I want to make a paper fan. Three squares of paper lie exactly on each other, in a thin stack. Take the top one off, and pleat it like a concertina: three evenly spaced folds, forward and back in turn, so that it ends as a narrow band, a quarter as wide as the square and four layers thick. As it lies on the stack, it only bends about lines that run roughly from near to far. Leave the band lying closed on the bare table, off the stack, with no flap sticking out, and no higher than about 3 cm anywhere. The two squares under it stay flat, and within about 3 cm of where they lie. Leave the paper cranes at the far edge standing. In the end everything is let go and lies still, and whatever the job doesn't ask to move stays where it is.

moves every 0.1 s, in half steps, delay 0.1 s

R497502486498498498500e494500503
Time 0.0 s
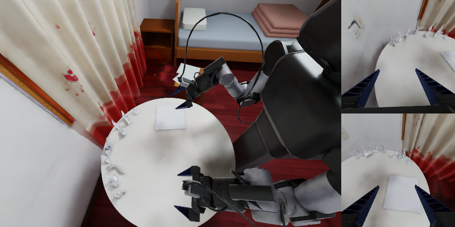C556 R504644371420559487484501599104e608639383 L504645261420559510514501599103e611640252

R485506451494490497500e477496508
R477512402487480491500e454492518
R475520366485474485500e432484524
R484534351488470477500e416474530
R499552357493472471500e404464531
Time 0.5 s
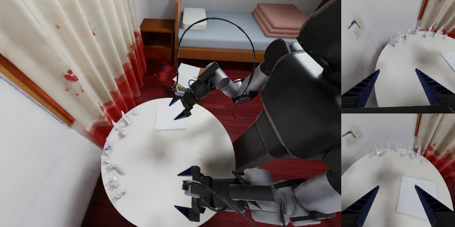C556 R500649346431565467469515594104e595635387 L504645261420559510514501599103e611640252

R511568386503478464500e400452531
R517582428512488459500e399440532
R512586479520500460500e402430529
R503582530527514463500e414426526
R490570569531524469500e426424523
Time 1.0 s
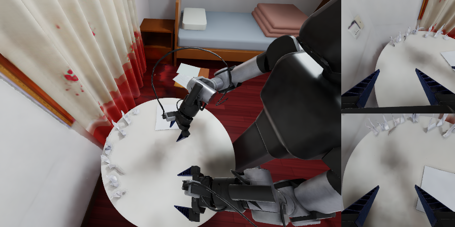C556 R503669332460587471471518594104e573621395 L504645261420559510514501599103e611640252

R481550592530530477500e438426520
R475530597527532483500e453436516
R476514585521526490500e467450511
R483504554514516495500e480468506
R492502523506506499500e492488503
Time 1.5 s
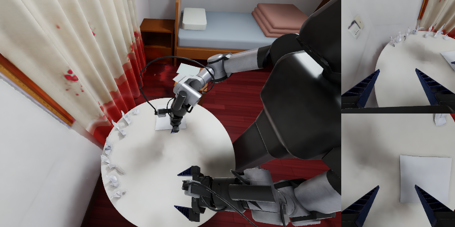C556 R499676352469595498496501600104e561608399 L504645261420559510514501599103e611640252

R498500504
hold
hold
hold
R504528502500502500460
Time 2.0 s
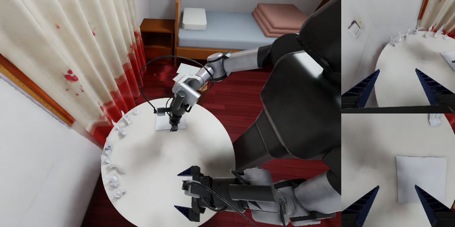C556 R498676352469595499496500600104e561607399 L504645261420559510514501599103e611640252

R504548504500500500460
R510544503500500498467
R504532502500500498465
R502532498500500500474
R502532500500500500487
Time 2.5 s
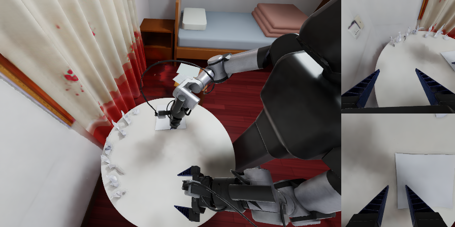C556 R499686353469595499497500600038e563610398 L504645261420559510514501599103e611640252

R504524500
R502518500
R502516500
R502514500
R500514500
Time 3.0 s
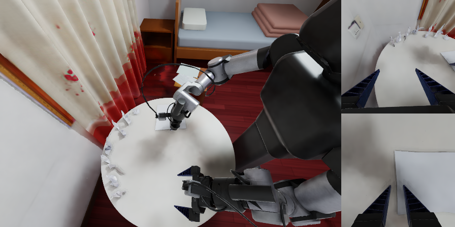C556 R499690353469595499497500600037e564611397 L504645261420559510514501599103e611640252

R500510498
R502508500
R502510498
R502512498
R502508498
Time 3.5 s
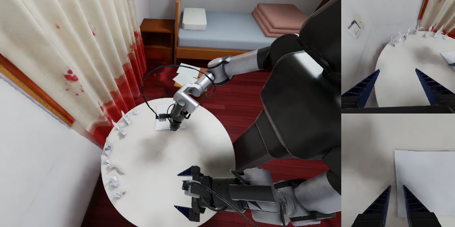C556 R499693353469595499497500600037e564612397 L504645261420559510514501599103e611640252

hold
hold
hold
R500502500500500500463
R500502500500500500463
R502500500500500498477
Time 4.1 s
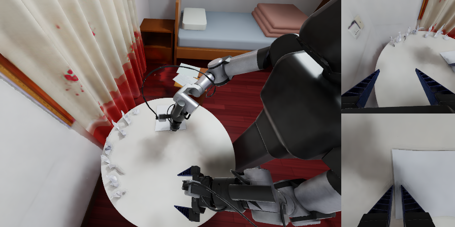C556 R499693352468595498497501600009e564612396 L504645261420559510514501599103e611640252

R502500502502500498492
R500500502502500500492
R498500500500500500492
hold
hold
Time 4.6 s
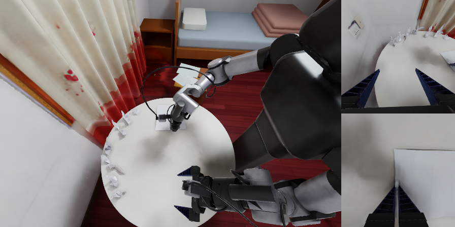C556 R499693352469595499497500600009e564612396 L504645261420559510514501599103e611640252

hold
hold
hold
R501472506
R501444512
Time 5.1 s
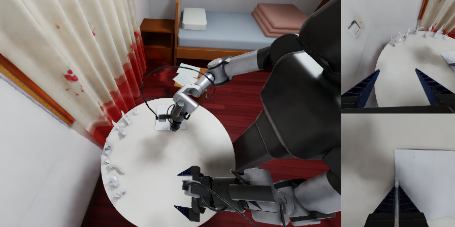C556 R500692353470596499497500600009e563611397 L504645261420559510514501599103e611640251

R495426513498502502492 Le502492462
R495424511 Le503488447
R495440511
R494438503500502502492
R498430498 Le500488460
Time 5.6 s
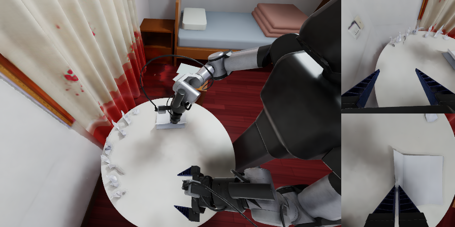C556 R500676357471596500498499600009e562606402 L504645262420559510514501599103e611639246

R493428495 Le501486452
R495434484498502502492
R495434472
R493436467
R492450453498502502492e470460477 Le499490470
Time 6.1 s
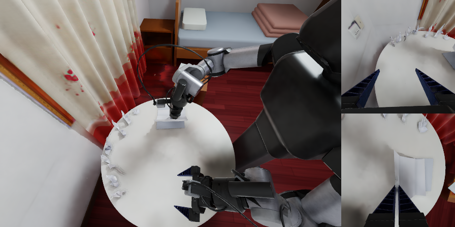C556 R499659353470595500500500600009e557599400 L504645261420559510514501599103e611637242

R492460438e466458463 Le499490472
R491468443
R494480438
R494490432500502502492
R494494432e479474446
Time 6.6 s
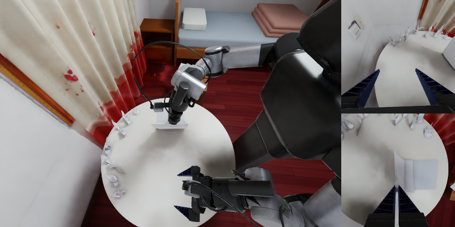C556 R497653337469595500501501600009e551593389 L504645261420559510514501599103e611636239

R496494434e481470446
R496494432502502500492
R500496436
R496496438
R494498434500502502492 Le499496488
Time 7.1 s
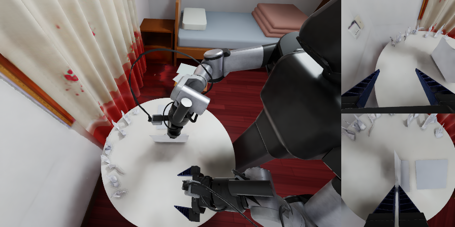C556 R497652321470595501502500600009e548588374 L504645261420559510513501599103e611636238

R495498448e496476454 Le499496488
R488502455e498472454
R475504452500504502492
R479506448
R476506462
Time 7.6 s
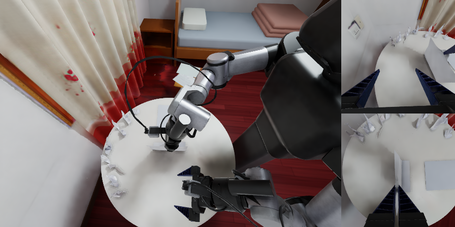C556 R494653307469595501504501600009e548585363 L504645261420559510514501599103e611636237

R478504500
R481502530496502500492
R486506547494502501492 L504518526500510502479
R494506545492498501492 L511536549502518502479
R497506534494498501492e493502555 L514542547502518500488
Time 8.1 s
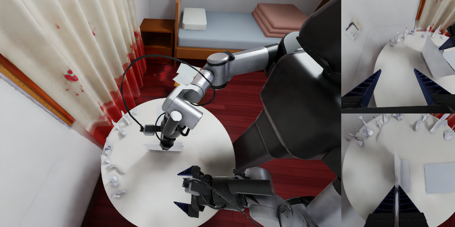C556 R490654314469595498505503600009e548585365 L505648266420558516520501598084e613636237

R502508542494500499492e496504563 L512538547502518502477
R507510554492500501492 L511542553502520502478
R507512554492500501492 L512540547500518500488
R507520550492498501492 L510540547500518500478
R505526552490498501492 L511542555502522502478
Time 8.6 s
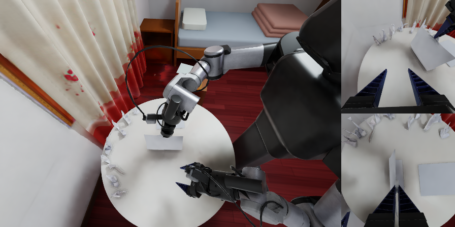C556 R490657326468595492504509599009e548588383 L508657279423556530536500593052e619636237

R505528554492500499492 L510540547502518502488
R506532546492500499492 L510540545500518502477
R502538548492500501492 L511540555500522502478
R504538546494500501492 L511538549500518500488
R504542538492500501492 L507536550502516502480
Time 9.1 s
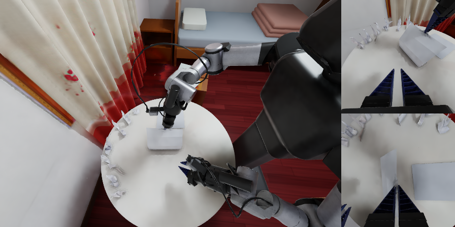C556 R491666340469594487505515599009e553593396 L510667293428554544552500585019e619636237

R503546534492498501492 L507538556502520502481
R505544534494500499492 L509536549500518500493
R502544526492502501492 L504534548500508500500
R500546522492502501492 L505534552
R502544522 L507532552
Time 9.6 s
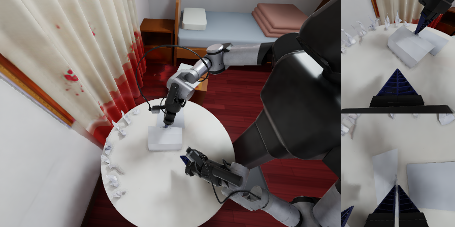C556 R491677348468593480504522597009e558598403 L512676306433553552561500579000e617637239

R501524512 L503518528
R503518506496500500492 L502514522
R500520504 L500514524
R501520508 L503516528
R500514504 L502514520e492500501
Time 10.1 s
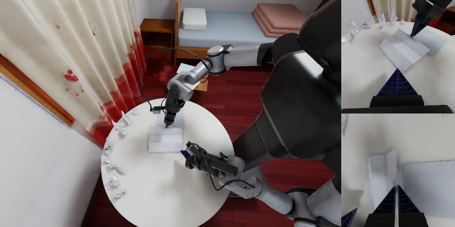C556 R491683350468592479505524597009e560601404 L513680313433553552561499579000e617639245

R502512502498498500492 L501510516e489498495
R500512502 L501508512
R500510502 L499506510
R500508500 L499506510
R502508500498500500492 L499506512
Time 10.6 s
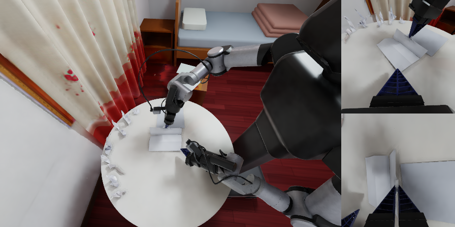C556 R491685351468592478504525597009e561602404 L513683316433553552561499579000e616639246

R502508500 L499506512
R502506500 L499504508e489498489
Le489496485
hold
hold
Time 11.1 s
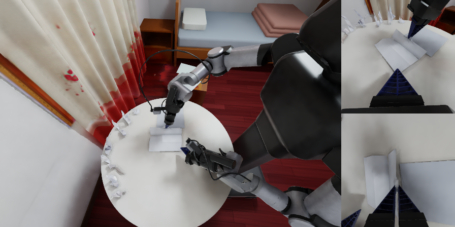C556 R491686351468592478504525597009e561602405 L514684318433553552561499579000e615639246

hold
hold
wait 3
L497512512
L494524525
L499522528
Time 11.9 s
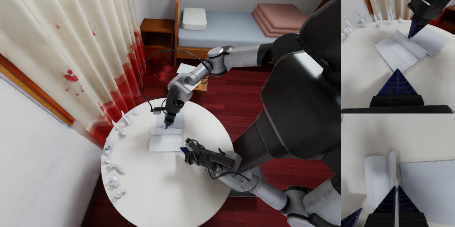C556 R492687351468592477504525597009e561602405 L513686320433553552561500579000e614639247

L499522510
L500522500e489496487
L502522496e486496483
L500512500
L500510498
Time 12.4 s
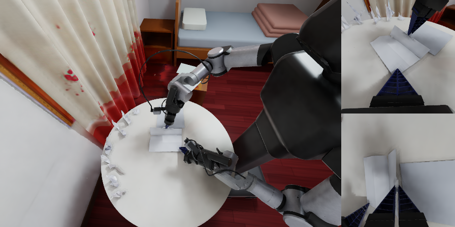C556 R492686351468592477504525597009e561603405 L512690320433553552561500579000e612639247

L502510498
L504512496
L504508498
L502510498
L502512500e491496489
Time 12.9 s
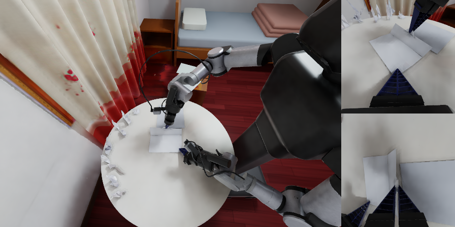C556 R492686351468592477504525597009e561603405 L512692319433553552561500579000e612639247

L502510500e491496489
L502504502
L504504502
L504504502
L504504502
L504504502
L504504500
L502504500
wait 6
R499476492
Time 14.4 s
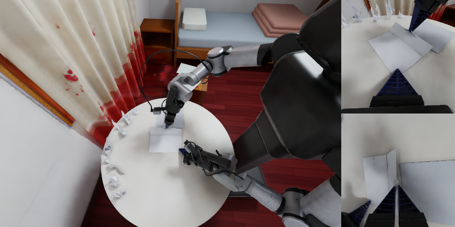C556 R492686351468592477504525597009e561602404 L512693319433553552561500579000e610639245

R498452482
R493436467
R494436458
R495456466
R496466454
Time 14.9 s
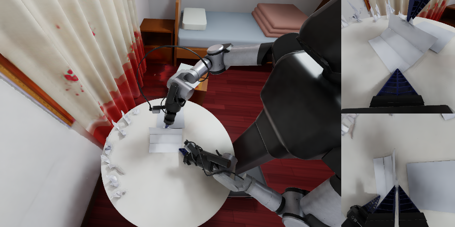C556 R491674344468592478504525597009e558598402 L512693319433553552561500579000e610639245

R497468444
R497470444
R495482448
R493486442
R493486446
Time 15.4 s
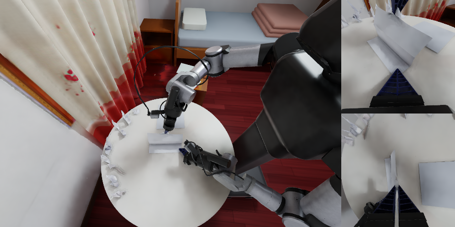C556 R491669332469592477504525597009e554597395 L512693320433553552561500579000e610639245

R491498451
R491508443 Le493496491
R491504451 Le493496489
R490514457
R489526449
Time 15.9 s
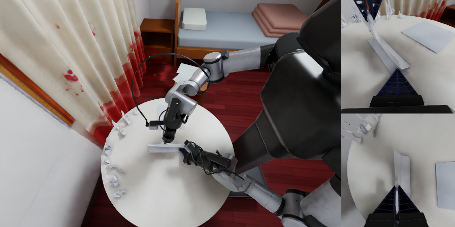C556 R491671317469592477504525597009e551597382 L512693320433553552561499579000e609638244

R492518461
R492520475
R491530469
R493534469
R492530475
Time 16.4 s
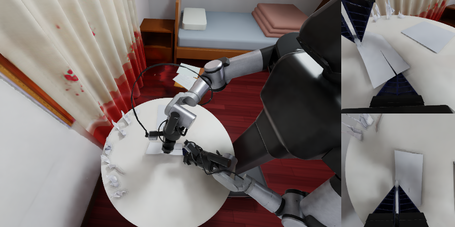C556 R490678308469592477504525597009e551599372 L512693320433553552561499579000e609638244

R494526478
R494524478
R495510484 L504498500
R495500490 L506494499
R495494494 L524490498
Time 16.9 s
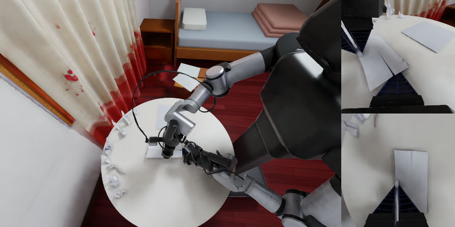C556 R490684304469592478504525597009e553601365 L513693319433553552561500579000e611638244

R495494494 L536488499
R496496498 L538480500
R496496498 L532470501e529496485
Re495490507 L506454501e506494483
Re495488507 L488446505
